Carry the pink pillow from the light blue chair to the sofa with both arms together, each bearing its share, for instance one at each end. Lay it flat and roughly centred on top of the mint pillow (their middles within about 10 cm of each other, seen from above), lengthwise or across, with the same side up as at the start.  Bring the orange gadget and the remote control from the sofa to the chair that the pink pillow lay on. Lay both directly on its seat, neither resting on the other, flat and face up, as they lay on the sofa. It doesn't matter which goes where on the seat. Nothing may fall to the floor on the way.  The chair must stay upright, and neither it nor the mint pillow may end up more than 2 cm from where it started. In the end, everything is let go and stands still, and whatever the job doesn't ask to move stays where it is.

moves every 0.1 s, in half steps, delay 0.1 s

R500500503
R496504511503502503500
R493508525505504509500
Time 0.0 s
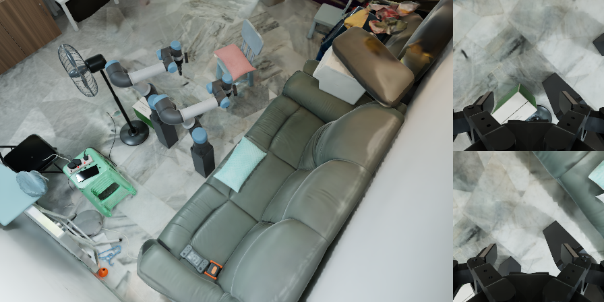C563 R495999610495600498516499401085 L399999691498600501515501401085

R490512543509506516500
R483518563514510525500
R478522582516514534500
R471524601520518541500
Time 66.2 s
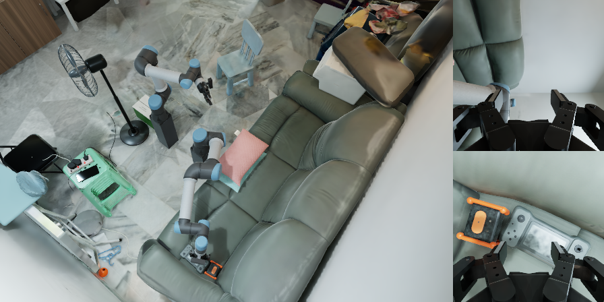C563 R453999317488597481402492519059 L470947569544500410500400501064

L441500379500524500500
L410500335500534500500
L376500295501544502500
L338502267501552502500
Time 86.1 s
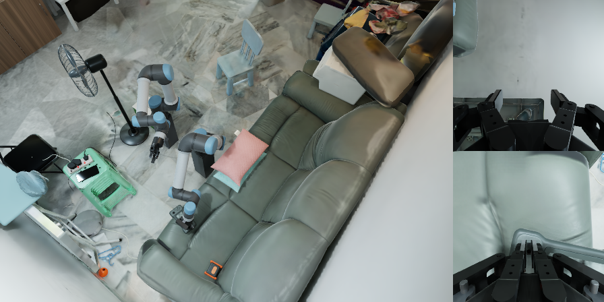C563 R424999374481595476419498559006 L375963458481500402500400500064

L549634352500460500500
L554666342500452500500
L557696342500446500500
L544662377500456500500
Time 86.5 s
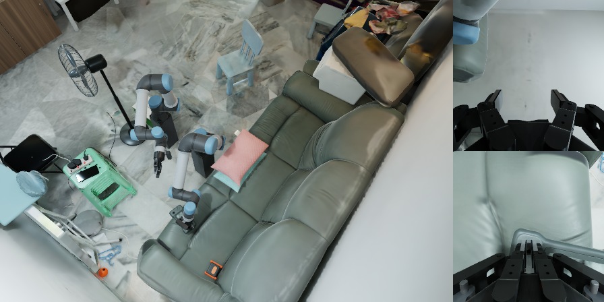C563 R424999374481595476419498559006 L382980439499500400500400500064

L547694377500450500500
L546722389498446501500
L535680415498456501500
L535710425498452501500
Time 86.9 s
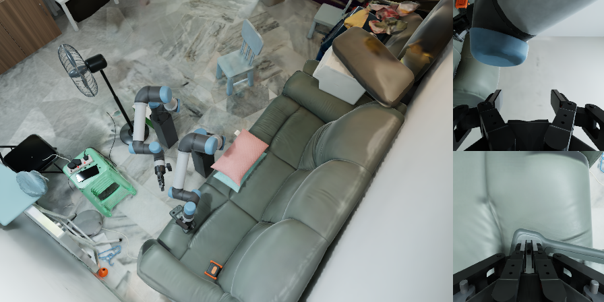C563 R424999374481595477419498559006 L388999424520501402500400499064

L531728441500448500500
L531754457500444500500
L523704472500456500500
L519708489500456500500
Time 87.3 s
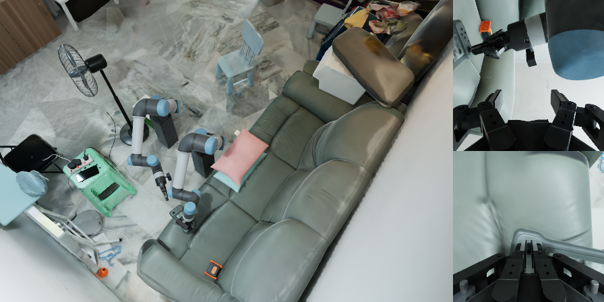C563 R424999374481595477419498559006 L393999416540500409500400500064

L517704504500458500500
L514704517500458500500
L511694525499460498500
L509666529499466498500
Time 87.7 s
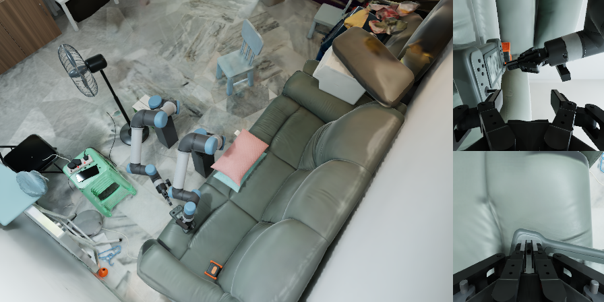C563 R424999374481595477419498559006 L395999416556500417500400500064

L505626524499474498500
L502582517500484500500
L499550511500490500500
L498526504
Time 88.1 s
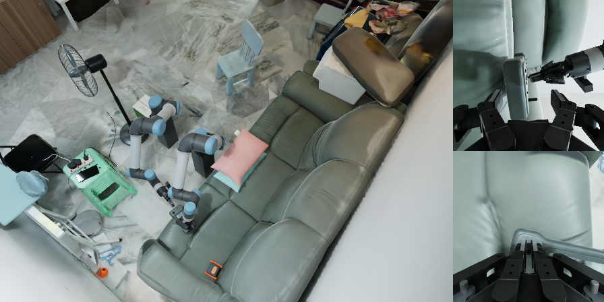C563 R424999374481595477419498559006 L397999419566500425500400500064

L496514501
L497508500
L496506498
L496504498
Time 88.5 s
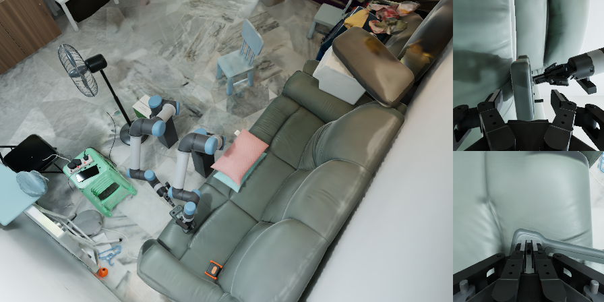C563 R424999374481595477419498559006 L397999419567500426500400500064

hold
hold
hold
hold
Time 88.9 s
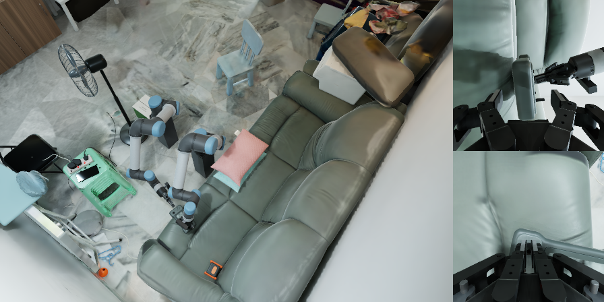C563 R424999374481595477419498559006 L396999419567500426500400500064

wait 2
L509500492500500500494
L517500483500500500494
L524500476500500500494
L530502471
L532502473
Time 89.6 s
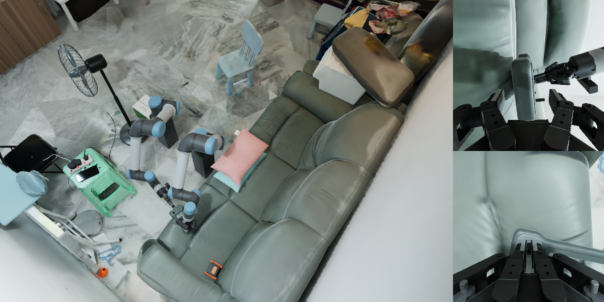C563 R424999374481595477419498559006 L397999417567500426500400500059

L532502473
L530504477
L529504478
L526504481
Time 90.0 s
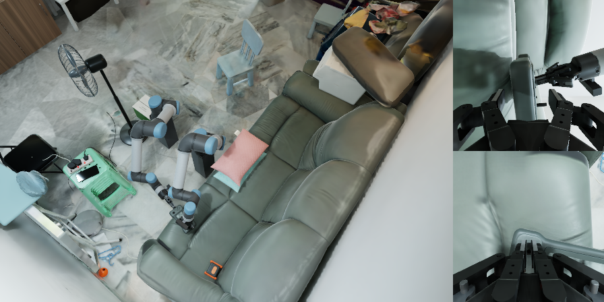C563 R424999374481595477419498559006 L400999414567500426500400500058

L524502482
L522502483
L521502485
L519502489
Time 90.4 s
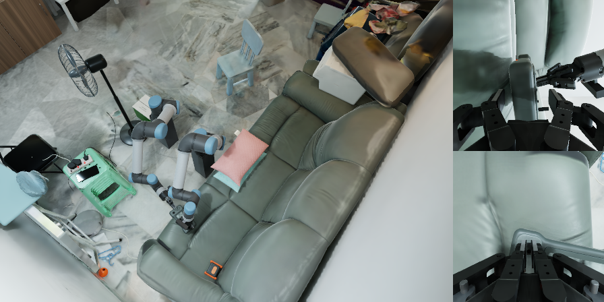C563 R424999374481595477419498559006 L402999411567500426500400500058

L518502490
L516502491
L516502491
L515502493
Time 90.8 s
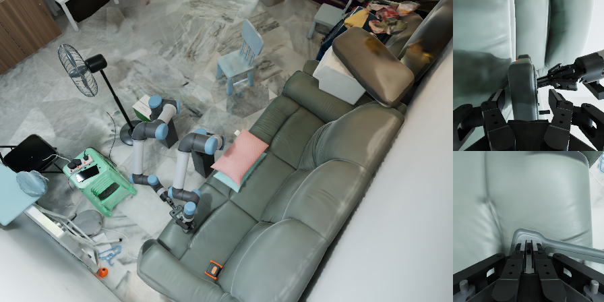C563 R424999374481595477419498559006 L404999410567500426500400500058

L515502493
L513502494
L513502494
L513502494
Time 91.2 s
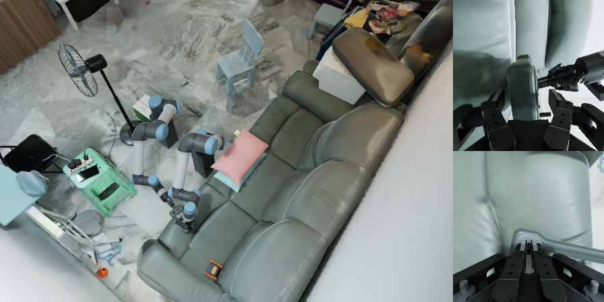C563 R424999374481595477419498559006 L405999409567500426500400500058

L512502495
L512504495
L513504497
L513504497
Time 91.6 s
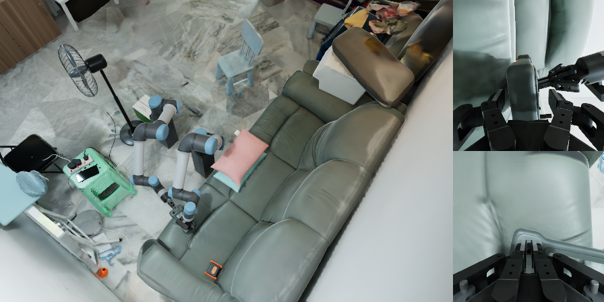C563 R424999374481595477419498559006 L405999408567500426500400500058

L513502497
L512502495
L512502495
L512502495
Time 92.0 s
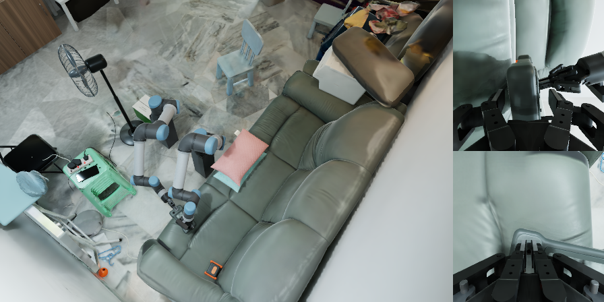C563 R424999374481595477419498559006 L406999407567500426500400500058

L511502498
L510502499
L508502501
L507502502
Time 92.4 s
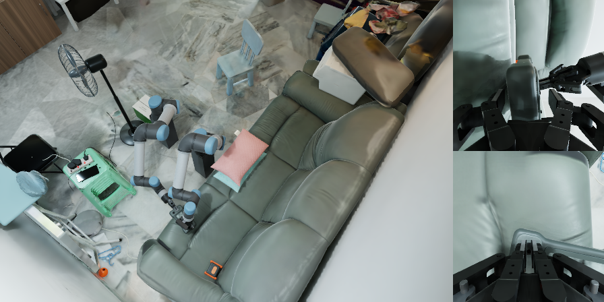C563 R424999374481595477419498559006 L407999407567500426500400500058

L507502502
L507502502
L504502502
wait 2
L500500500498500501460
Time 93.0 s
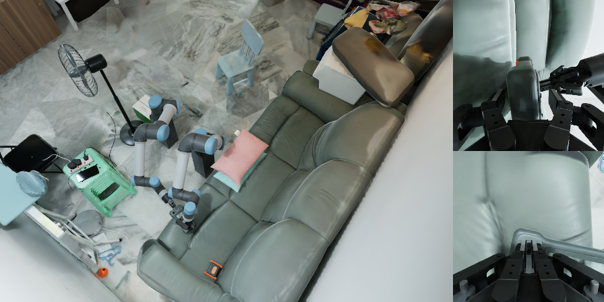C563 R424999374481595477419498559006 L407999407567500426500400500058

L499500498498500501460
L499500498498500501460
hold
L499498498500500500460
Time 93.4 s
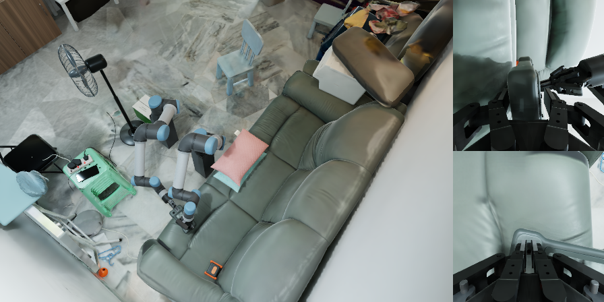C563 R424999374481595477419498559006 L407999407567500426500400500040

L500498500500500500467
L498498501500500500467
L498498501500500500467
hold
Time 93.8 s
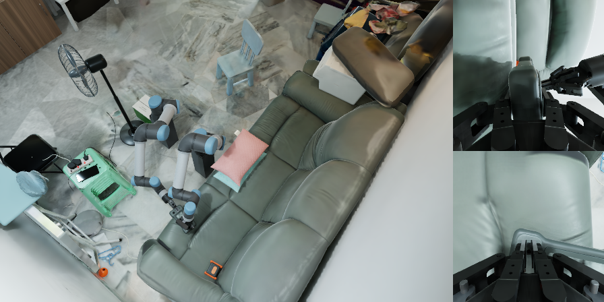C563 R424999374481595477419498559006 L407999407567500426500400500033

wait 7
R500500500500502500540
R500500500500502500540
R500500500500500500540
R502500499500500500540
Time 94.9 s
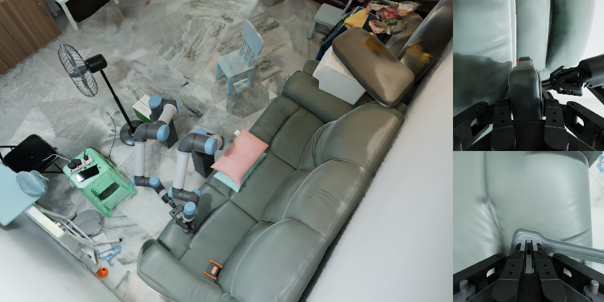C563 R424999374480595477419498559011 L407999407567500426500400500032

R502500499500500500540 L499498498500502500469
R502500499500500500540 L500498497500502500469
R502500499500500500540 L500498497500502500469
R501500502500500500539 L500498497
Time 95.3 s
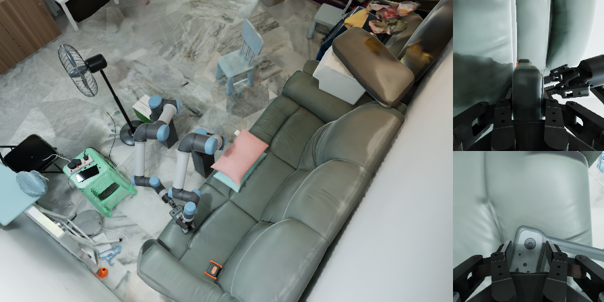C563 R424999374480595477419498559053 L407999407567500425500400500032

R501500502500500500532 L500496497
R501500502500500500519 L502496499
L503496500
hold
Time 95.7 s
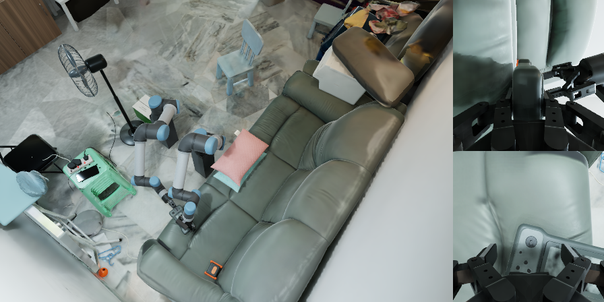C563 R424999374480595477419498559085 L407999407566500425500400500032

hold
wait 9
R502478493
R507436483
R509412479
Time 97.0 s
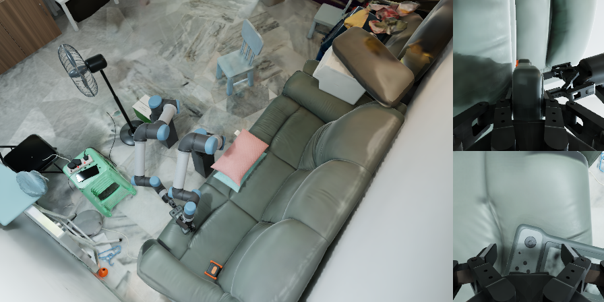C563 R424999374480595477419498559085 L407999407566500425500400500032

R507422481
R505442488
R503466492
R502482496
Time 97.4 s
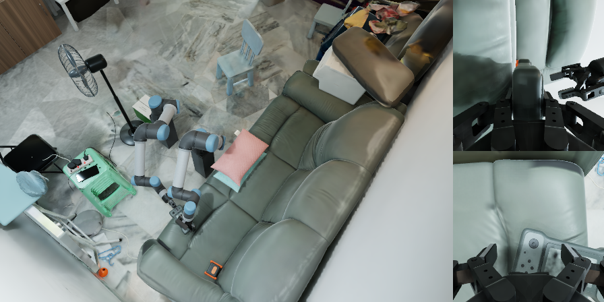C563 R425999372480595477419498559085 L407999407566500425500400500032

R500490497
R502494499
hold
hold
